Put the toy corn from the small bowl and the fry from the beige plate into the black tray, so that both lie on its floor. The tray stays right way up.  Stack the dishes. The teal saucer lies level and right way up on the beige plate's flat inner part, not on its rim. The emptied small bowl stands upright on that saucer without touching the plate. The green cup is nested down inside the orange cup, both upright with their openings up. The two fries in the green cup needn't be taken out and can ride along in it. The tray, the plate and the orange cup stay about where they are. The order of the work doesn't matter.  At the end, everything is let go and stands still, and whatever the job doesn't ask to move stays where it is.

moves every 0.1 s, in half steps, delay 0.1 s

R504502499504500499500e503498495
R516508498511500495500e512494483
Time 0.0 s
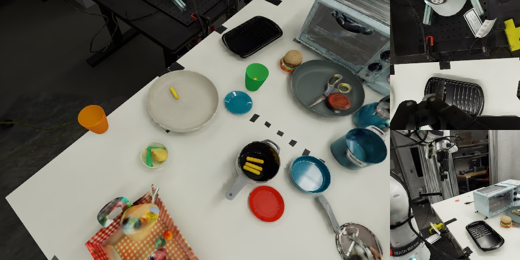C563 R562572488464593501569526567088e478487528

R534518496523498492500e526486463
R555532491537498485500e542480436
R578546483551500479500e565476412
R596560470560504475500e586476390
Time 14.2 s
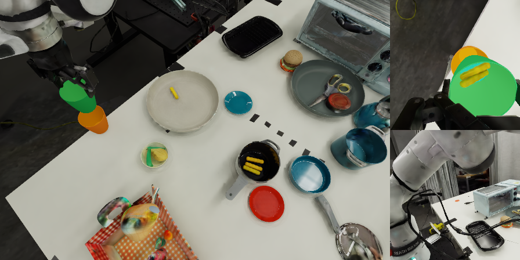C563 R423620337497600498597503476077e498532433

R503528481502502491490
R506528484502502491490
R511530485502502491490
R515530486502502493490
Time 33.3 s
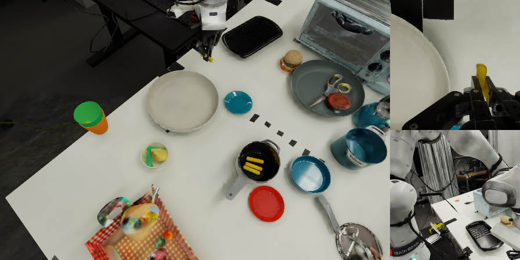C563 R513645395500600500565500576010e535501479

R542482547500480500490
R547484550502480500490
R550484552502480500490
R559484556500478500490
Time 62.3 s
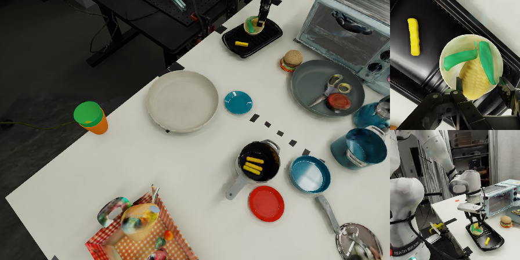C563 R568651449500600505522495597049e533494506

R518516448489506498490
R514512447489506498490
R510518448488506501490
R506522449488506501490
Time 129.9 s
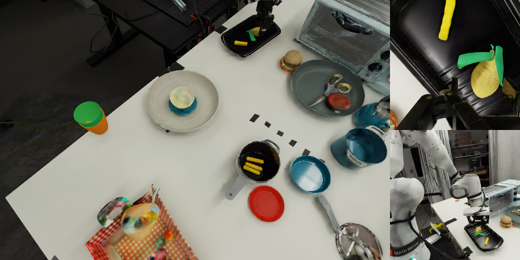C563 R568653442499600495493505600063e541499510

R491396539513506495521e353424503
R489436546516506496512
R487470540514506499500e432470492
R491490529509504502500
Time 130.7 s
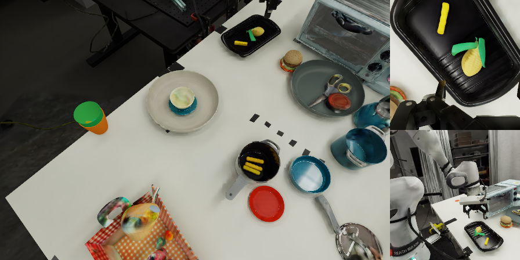C563 R568638446502600499494501600088e521488512

hold
hold
hold
R504498501
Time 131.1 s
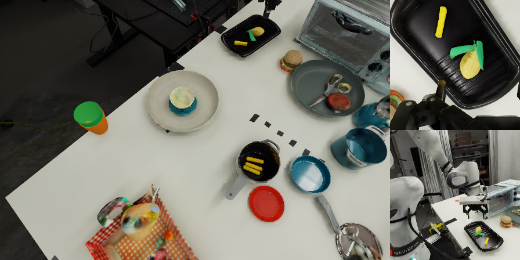C563 R567638446500600500496500600088e521488511

R504498499
R504498499
hold
hold
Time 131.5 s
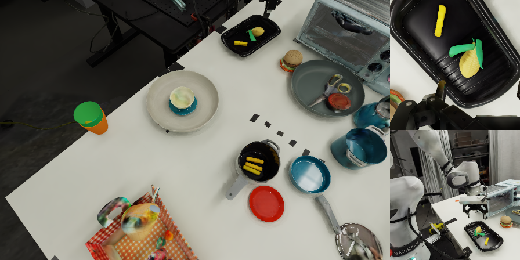C563 R567638446501600501496499600088e521488511

hold
hold
hold
hold
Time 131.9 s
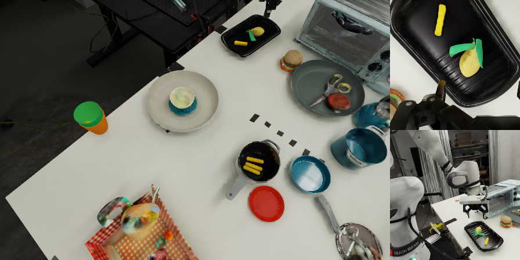C563 R567638446501600501496499600088e521488511

hold
hold
hold
hold
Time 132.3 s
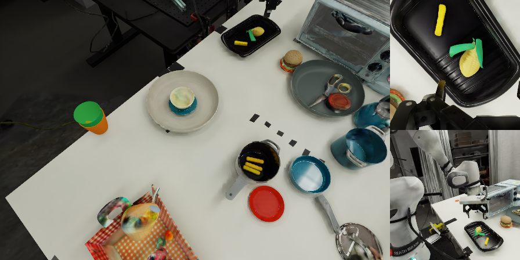C563 R567638446501600501496499600088e521488511

hold
hold
hold
hold
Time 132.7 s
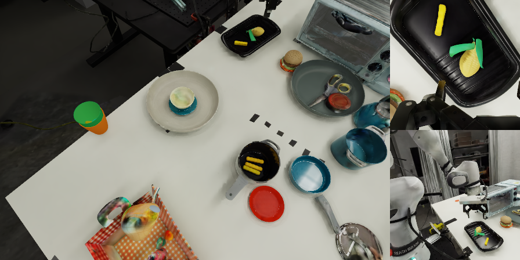C563 R567638446501600501496499600088e521488511

done
